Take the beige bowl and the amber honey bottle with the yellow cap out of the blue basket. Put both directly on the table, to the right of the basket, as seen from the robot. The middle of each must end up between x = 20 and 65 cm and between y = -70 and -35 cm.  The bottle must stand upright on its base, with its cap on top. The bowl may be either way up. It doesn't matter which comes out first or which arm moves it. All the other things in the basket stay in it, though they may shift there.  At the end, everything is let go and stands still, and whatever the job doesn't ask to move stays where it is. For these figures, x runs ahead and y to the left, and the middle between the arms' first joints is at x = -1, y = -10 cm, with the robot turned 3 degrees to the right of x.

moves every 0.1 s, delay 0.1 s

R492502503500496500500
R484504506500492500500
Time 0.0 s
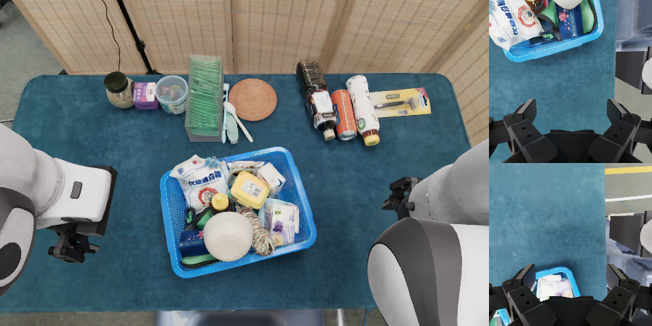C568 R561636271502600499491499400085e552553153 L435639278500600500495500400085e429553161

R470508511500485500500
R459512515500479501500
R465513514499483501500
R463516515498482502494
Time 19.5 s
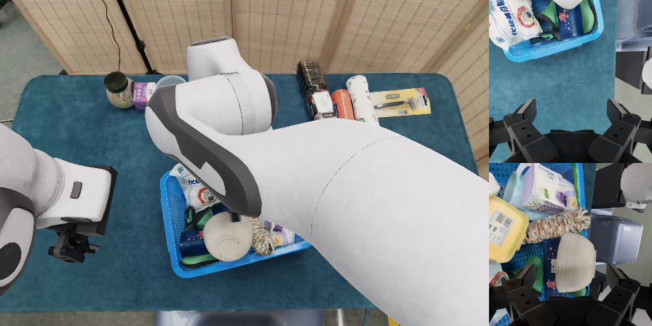C568 R493662290509582444510444418085e540558231 L435639278500600500495500400085e429553161

R487496495495503501500
R488496495495503501500
R491496495495502501500
R493495494496502502500
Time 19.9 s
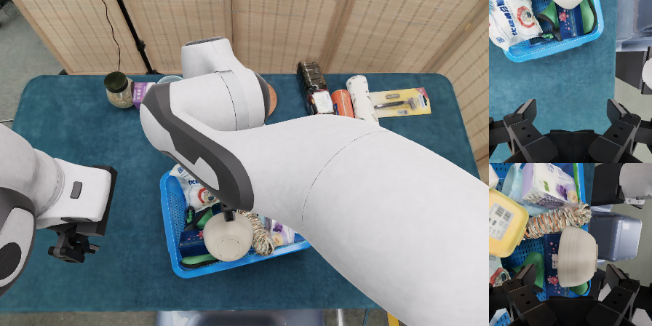C568 R490663290509582443508442419085e539559233 L435639278500600500495500400085e429553161

R495495494496501502500
R496494493497501502500
R496493493497501502500
R496493493497501502500
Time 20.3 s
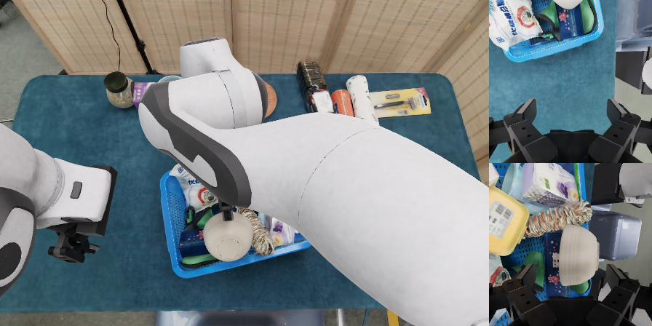C568 R490663290508581442508441419085e539560234 L435639278500600500495500400085e429553161

R498494495497501501500
R499495497
R500497498
hold
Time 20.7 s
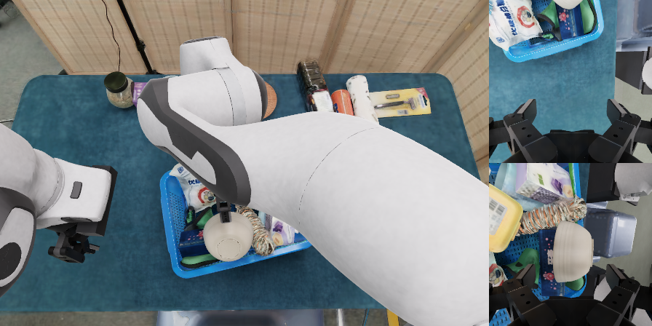C568 R489662289507580440508439421085e539560234 L435639278500600500495500400085e429553161

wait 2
R502508491501501500500
R503516482503502501500
R504526475503503501500
R505533470504503500500
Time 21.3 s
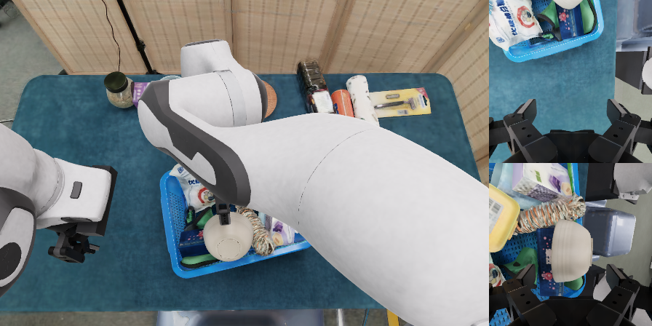C568 R488664287506579439508439421085e539560234 L435639278500600500495500400085e429553161

R507530470504502500500
R507525473504501500500
R506517479504501500500
R505510485504500500500
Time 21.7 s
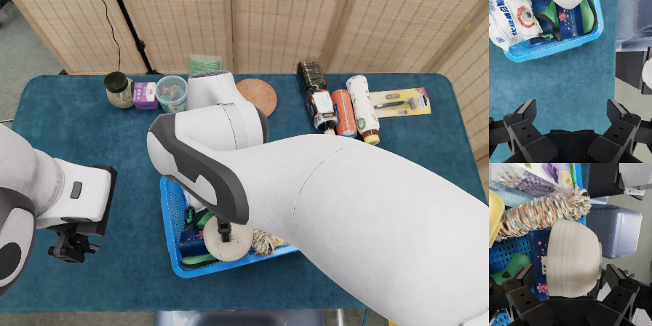C568 R489674280505579439507438421085e539559233 L435639278500600500495500400085e429553161

R504504490504500500500
R503501493505500500500
R503499495505500501500
R503499496505500501500
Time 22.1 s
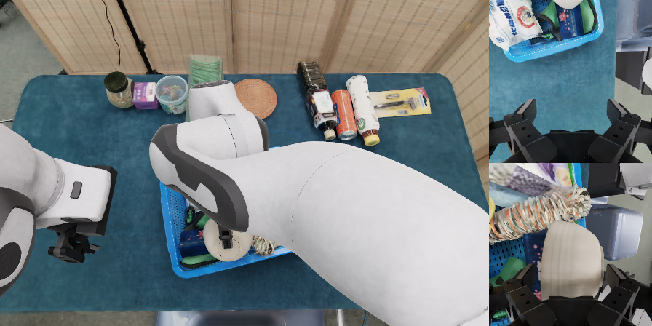C568 R489676278505579439506438421085e539558232 L435639278500600500495500400085e429553161

R503499496504500500488
R503499496504500500488
R503496494503500500478
R502494494502500500489
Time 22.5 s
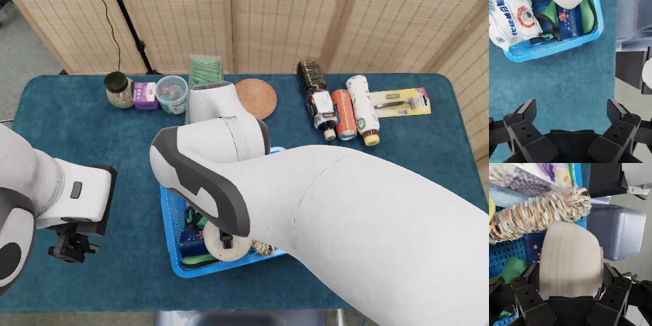C568 R489676278505580440506440420073e539557231 L435639278500600500495500400085e429553161

R502490493501500500481
R501487493501500500491
R501484491500500500481
R501481489500499500489
